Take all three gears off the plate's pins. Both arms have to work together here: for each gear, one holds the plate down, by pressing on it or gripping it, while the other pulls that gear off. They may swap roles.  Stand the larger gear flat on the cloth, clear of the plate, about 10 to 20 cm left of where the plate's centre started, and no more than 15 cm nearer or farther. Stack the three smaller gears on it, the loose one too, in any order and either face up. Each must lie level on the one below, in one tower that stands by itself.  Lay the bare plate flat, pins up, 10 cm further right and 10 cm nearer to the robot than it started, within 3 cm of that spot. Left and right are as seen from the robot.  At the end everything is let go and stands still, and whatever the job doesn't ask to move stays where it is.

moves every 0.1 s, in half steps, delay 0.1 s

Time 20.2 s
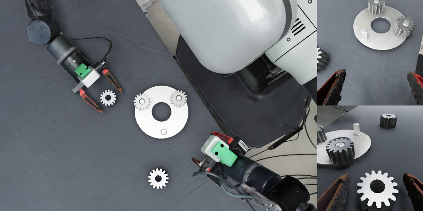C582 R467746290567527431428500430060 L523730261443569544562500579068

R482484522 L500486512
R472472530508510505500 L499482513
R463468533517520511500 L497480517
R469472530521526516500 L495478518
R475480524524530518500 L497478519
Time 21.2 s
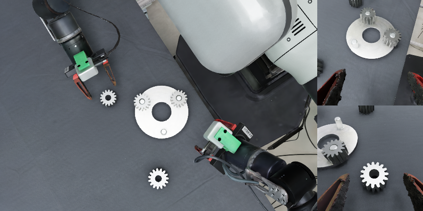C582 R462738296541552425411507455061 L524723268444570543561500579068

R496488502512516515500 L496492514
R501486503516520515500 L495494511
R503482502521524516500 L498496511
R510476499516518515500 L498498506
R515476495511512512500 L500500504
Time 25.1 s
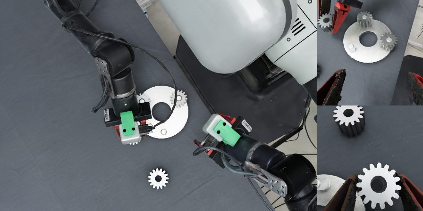C582 R483740263513574433402500482042 L523722271444570543561500579068

R560476424493496500490
R540480447496496500490
R523484472
R510486485
R504488493
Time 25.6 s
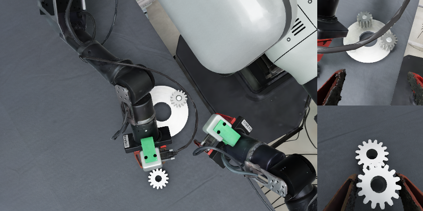C582 R493738251514572432402501480042 L523722271444570543561500579068

R502488494
R500488496
R502488494
R502490497
R504494498
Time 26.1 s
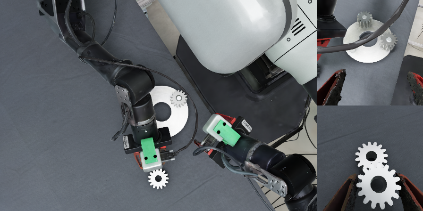C582 R493738250514572432402500479042 L523722271444570543561500579068

R503496499
hold
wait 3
R506502483
R511504467
R517508451
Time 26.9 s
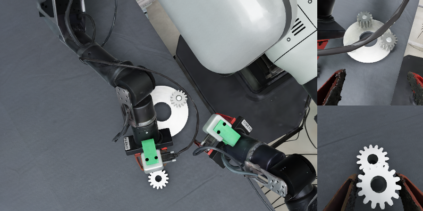C582 R494737249515572432402500479042 L523722271444570543561500579068

R521512445
R517514461
R513516482
R507514497
R499510502
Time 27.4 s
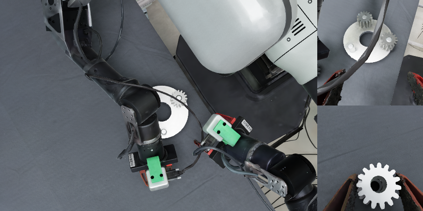C582 R497740240515571432402500479042 L523722271444570543561500579068

R501506503
R499504502
R499504502
R499504502
hold
hold
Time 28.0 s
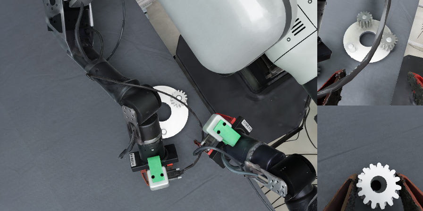C582 R497741241515571432402501479042 L523722271444570543561500579068

hold
hold
R498502499500502500521 L500500500500500500460
R498502499500502500521 L500500500500500500460
R500502500500500500515 L500500500500500500460
L500500500500500500464
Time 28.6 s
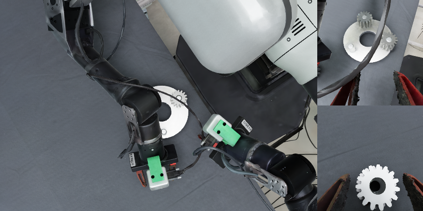C582 R497741240515571431402500479060 L523722271444570543561500579030

L500500500500500500476
L500500500500500500493
hold
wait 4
R497492512
R494482525
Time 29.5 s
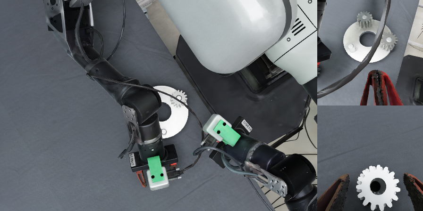C582 R497740241515571431402500479061 L523722271444570543561500579000

R479472555 L497504501
R458468582 L495508504
R433480602 L489518507
R416494610 L483530508
R426504624503504502500 L476538511
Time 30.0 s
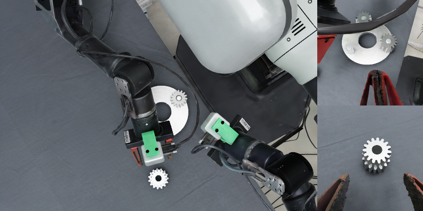C582 R493733255517570430403501477061 L522723272444570544561500579000

R444506633503506502500 L474540514
R476506632504506500500 L474538514
R496510630504504500500 L478534512
R499510610 L482526510
R495512594506504499500 L485522509
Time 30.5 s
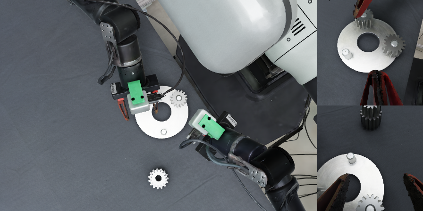C582 R487732282516570430403500478061 L517731275444570544561500579000

R490510565 L490516505
R493508545 L492512502
R493506522 L496506500
R498502511 L498504499
R500500504 L499504497
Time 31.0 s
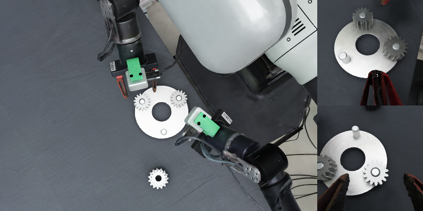C582 R486733293515571431402500479061 L515733277444570544561500579000

L499504497
L498504496
L499504497
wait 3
R501508491 L492512505
R503516483 L484524511
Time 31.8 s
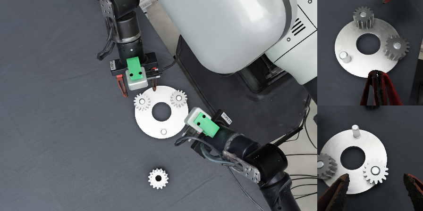C582 R486733294515571431402500479061 L515734276444570543561500579000

R504536474 L478546517
R510550466 L479562518
R511556476 L490558512
R510550488 L497544508
R508538498 L499530502
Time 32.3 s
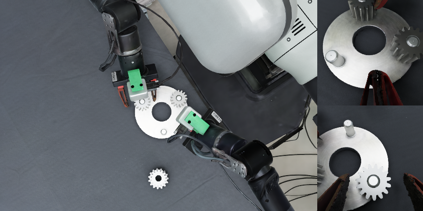C582 R486743289514571431402500479061 L511746278444571543561500579000

R504526500 L499524502
R504514500 L502520497
R502506497 L506520494
L508520491499498494500
L508520491499498494500
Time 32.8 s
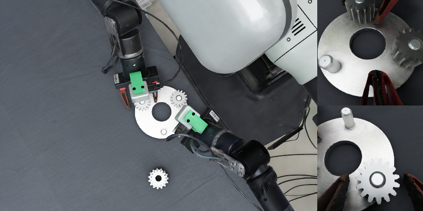C582 R486747289515571431402500479061 L510747280442568545562501579000

L510520492497498493500
L510518492497498493500
L510518492497498493500
L510518492497498493500
L510518492497498493500
L509518494497498493500
R500500500500500500467 L509518494497498493500
R500500500500500500467 L510518492497498493500
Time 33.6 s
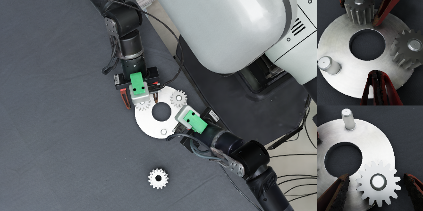C582 R487747289515571431402500479055 L510747280442567545562501578000

R500500500500500500479 L510518492497498493500
R499500502500500500487 L510518492497498493500
R499500502500500500487 L509518494497498493500
R500500500500500500487 L509518494497498493500
R502486497 L510518492497498493500
R503474492 L508518491497498493500
R501458491 L508518491497498493500
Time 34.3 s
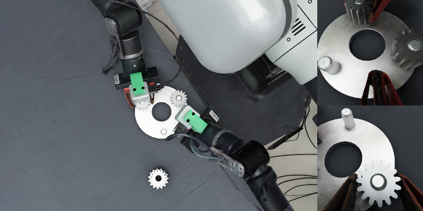C582 R487747289514572432402500480042 L509747280442567545562501578000

R500442488 L510518492497498493500
R494428480 L510518492497498493500
R488422471 L509518494497498493500
R460438432493498503490 L515498488497498493500
R438456399493496503490 L522480481497498493500
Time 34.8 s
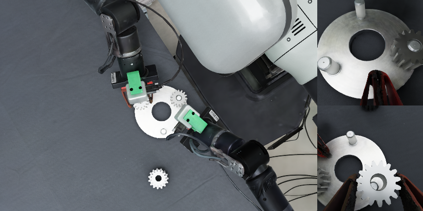C582 R485735286515573433402502480042 L510747280442568545562501578000

R460470376494498506490 L554450478500488500500
R495474369494498506490 L577422483504480509500
R564476384493494500490 L575430512509470513500
R600480402494494498490 L549448527512462515500
R602482418494494498490 L492462550512466515500
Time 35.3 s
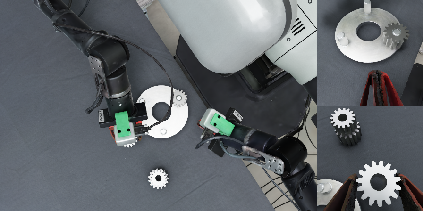C582 R481733263512573433402499482042 L523737277432565534547503588000

R586486427495494497490 L446468556510472514500
R555488447495496497490 L440468554510484514500
R532488461 L466478547509494508500
R516490479 L489490524
R507492488 L494492510
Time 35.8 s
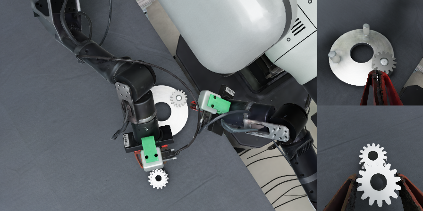C582 R494732251514572432402501480042 L517733286423559525531500595000

R503492495 L496492502
R500494496 L494492501
R500494496 L494492501
R502492494 L496492502
R500494496 L497494501
R502494497 L498494499
R501496498 L497496501
L500498500
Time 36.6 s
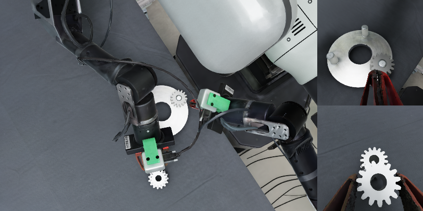C582 R495731250514571431402500480042 L516732287423559525531499595000

hold
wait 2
R505502484
R508504469
R513508456
R514514455
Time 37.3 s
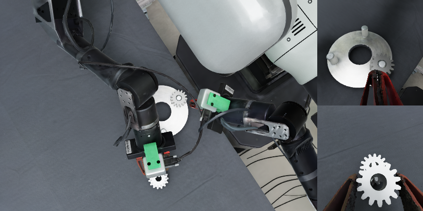C582 R495731246514571431402500480042 L516732287423559525531499595000

R514518471
R509520489
R506516502
R502512504
R502508504
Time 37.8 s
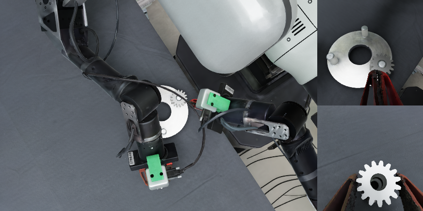C582 R497734241514571431402500480042 L516732287423558525531499595000

R499506502
R499506502
R502504501
hold
hold
hold
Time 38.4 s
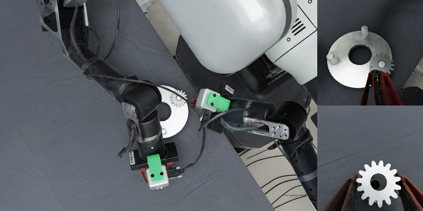C582 R497735241515571431402500480042 L516732287423558525531499595000

hold
R500500500500500500519 L502500501500500500540
R500500500502500501519 L501500503500500500540
R499502502502500501514 L504500505500500500540
L507500507500500500532
R493494515 L512502510500500500519
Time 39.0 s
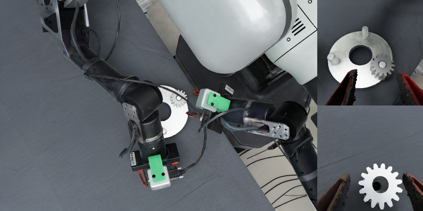C582 R498734241515571431402500479059 L516732287423558525530500595048

R490484527 L513500513500500500508
R481476564498500499500 L515502517
R468476596 L514502519
R455496620496504500500 L508502517
R448514631491504499500 L499502513
